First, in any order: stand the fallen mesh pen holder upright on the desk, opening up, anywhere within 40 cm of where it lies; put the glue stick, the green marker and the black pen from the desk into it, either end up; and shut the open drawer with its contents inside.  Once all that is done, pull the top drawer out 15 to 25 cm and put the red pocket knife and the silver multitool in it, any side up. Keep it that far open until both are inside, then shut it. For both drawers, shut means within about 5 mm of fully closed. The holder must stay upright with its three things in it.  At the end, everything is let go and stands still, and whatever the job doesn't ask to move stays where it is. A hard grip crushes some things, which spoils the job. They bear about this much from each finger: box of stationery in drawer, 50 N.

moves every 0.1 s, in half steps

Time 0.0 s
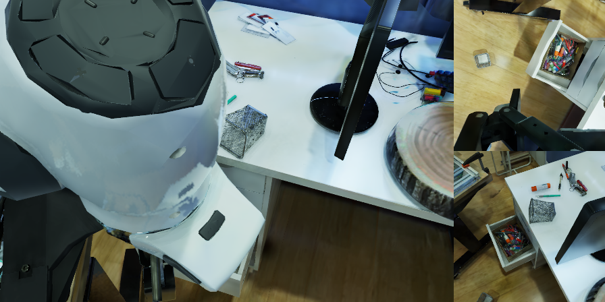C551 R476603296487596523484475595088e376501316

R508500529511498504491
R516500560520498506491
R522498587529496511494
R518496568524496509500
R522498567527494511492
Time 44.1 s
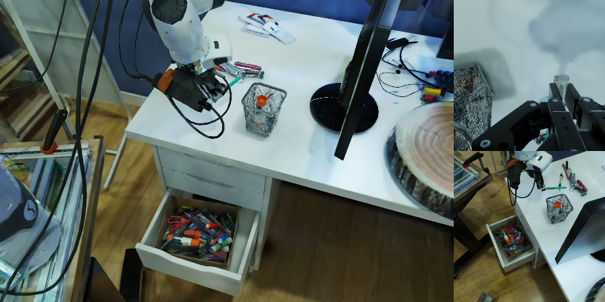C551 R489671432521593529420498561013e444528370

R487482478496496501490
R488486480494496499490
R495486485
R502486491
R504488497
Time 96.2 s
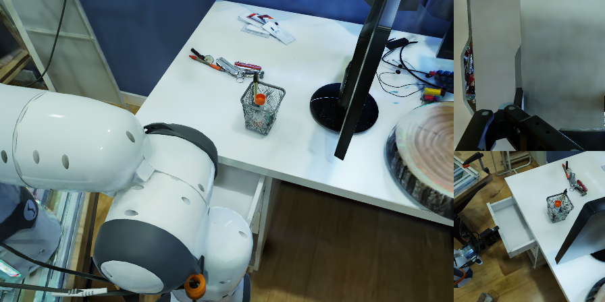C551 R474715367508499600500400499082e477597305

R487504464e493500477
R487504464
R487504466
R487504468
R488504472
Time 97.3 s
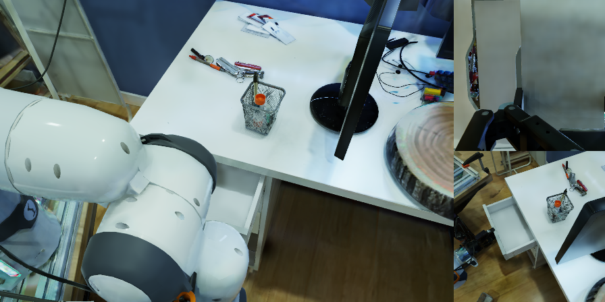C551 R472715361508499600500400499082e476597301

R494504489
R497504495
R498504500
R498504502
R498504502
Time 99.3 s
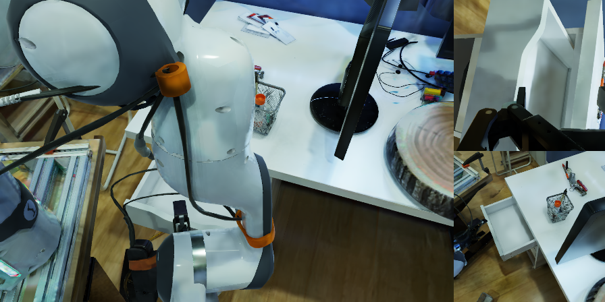C551 R469688352479548585495412548075e471541324

R496340552498452490492
R499332555498452488500
R497328556497452486491
R491368547498468490500
R487368545500468490500
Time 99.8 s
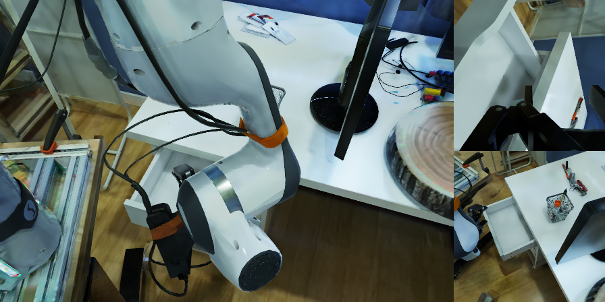C551 R472665358458553574474415546064e456520331

R484372550500464490495
R485366556500458490495
R491372577500454488492
R496382595499452486500
R499408606499452486491
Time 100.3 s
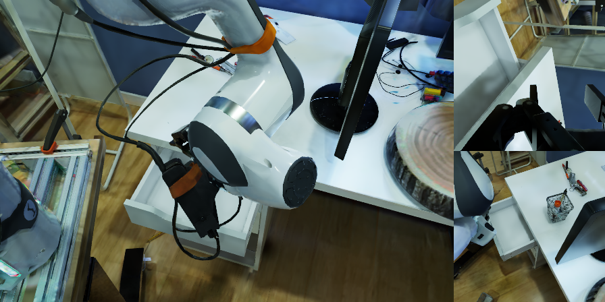C551 R473647367445559559455420539055e441509333

R500430612497454486495
R497452598498462490500
R499468596498466492500
R503480595498468492500
R505486597498468490500
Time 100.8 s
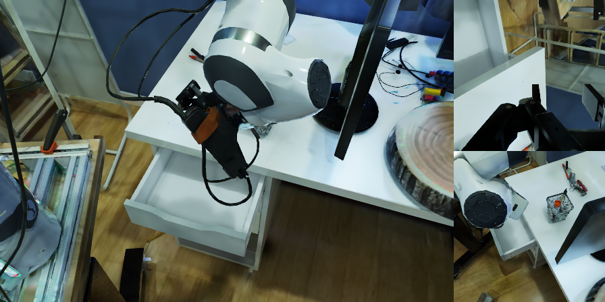C551 R475640384438566543440425528050e437508338

R508492602498466488493
R509498608497466486493
R512500610497466486495
R512500612497468486500
R512500612497468486500
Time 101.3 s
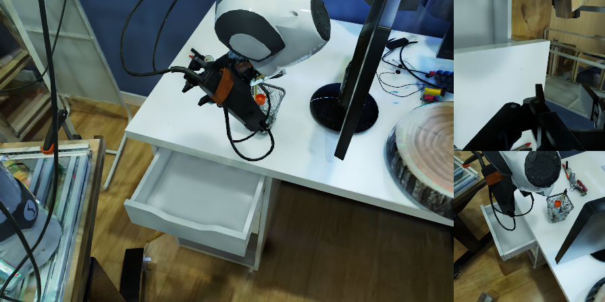C551 R478639401438573529428432515043e438510346

R514500609497468486500
R512502612497468484500
R513502614497468484500
R513502614499468484500
R511500614499468484500
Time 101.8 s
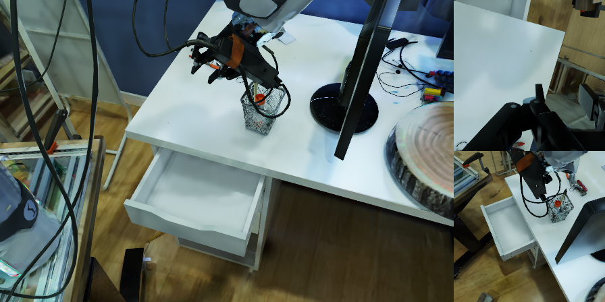C551 R482640418442580515419442501043e440515354

R511500616499470484500
R511500616499470484500
R505500589500478490500
R503500589500478490500
R504500593502478487500
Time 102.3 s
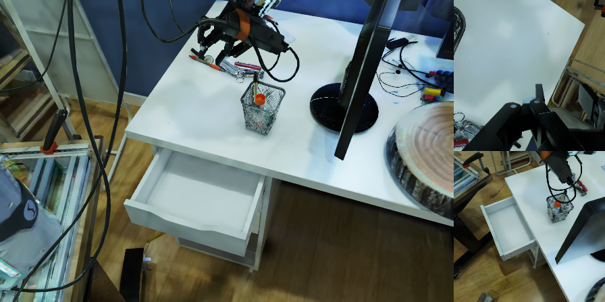C551 R486640433450587505414451487043e442521362

R507498605501474485500
R499498588502480489500e515534532
R498500592502480489500e513540536
R501504596504478487500
R507504605503476485500
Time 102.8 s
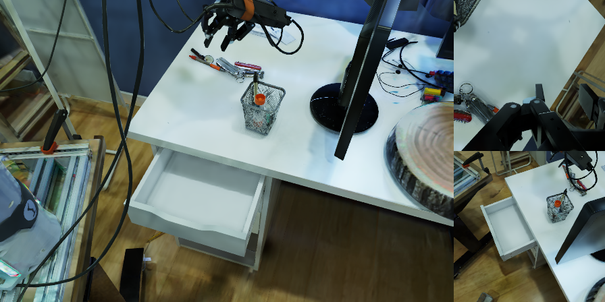C551 R490640447459591499412460475043e443527369

R504514613505472483500
R503524618504470481500
R500530612506472480500
R501542606506472480500
R502552600509472482500
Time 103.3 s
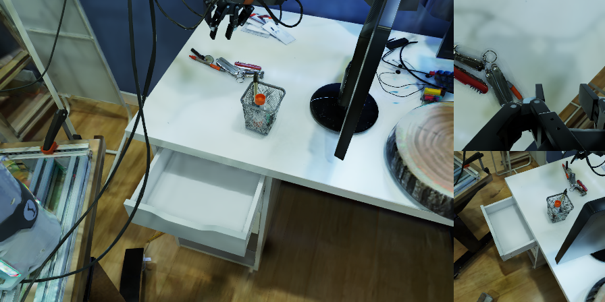C551 R493645463474597494412474459043e443536378

R502556593509472482500
R501566587509472482500
R500572584511472482500
R499572578511472484500
R496556562508476488500
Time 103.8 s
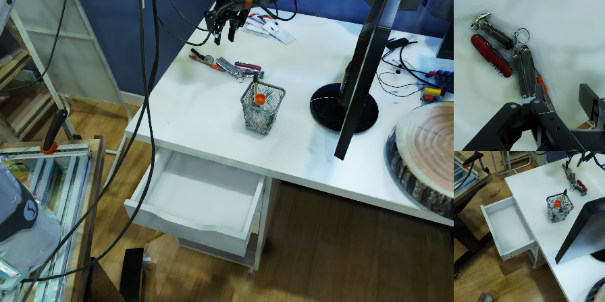C551 R496658476489599496417488445043e442547385

R496548554506480491500
R496538550506482491500
R495534546506484491500
R492530542507486493500
R489526537505488495500
